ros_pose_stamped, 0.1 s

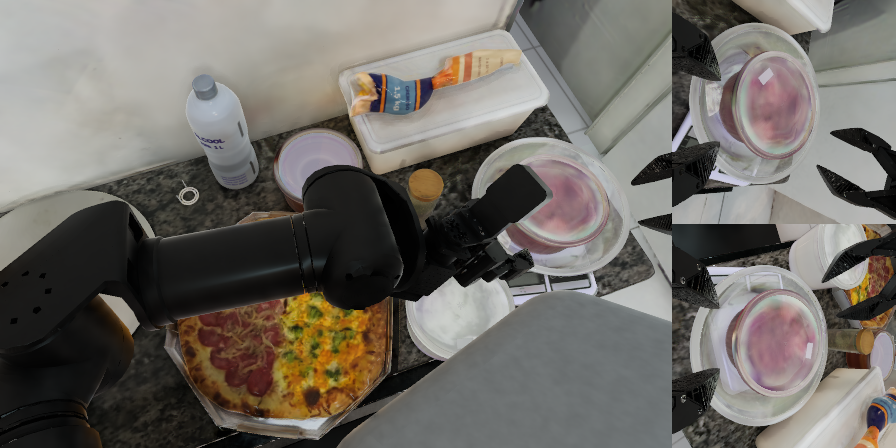R 299 -467 140, 31 60 -74, 91 -41 4, 61. L 320 -263 133, 17 -75 -64, -98 -21 -1, 60. Camera 151 62 754, 39 -14 -91, -33 -94 0
right_pose: {position: {x: 0.2994, y: -0.4668, z: 0.1395}, orientation: {x: -0.780, y: -0.511, z: -0.314, w: 0.180}}
right_gripper: {position: 0.0607}
left_pose: {position: {x: 0.3204, y: -0.2627, z: 0.1332}, orientation: {x: 0.702, y: -0.573, z: 0.333, w: 0.262}}
left_gripper: {position: 0.0602}

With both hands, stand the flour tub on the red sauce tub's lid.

right_pose: {position: {x: 0.2908, y: -0.4528, z: 0.1415}, orientation: {x: -0.777, y: -0.509, z: -0.320, w: 0.186}}
right_gripper: {position: 0.0614}
left_pose: {position: {x: 0.3160, y: -0.2502, z: 0.1372}, orientation: {x: 0.702, y: -0.574, z: 0.332, w: 0.261}}
left_gripper: {position: 0.0609}
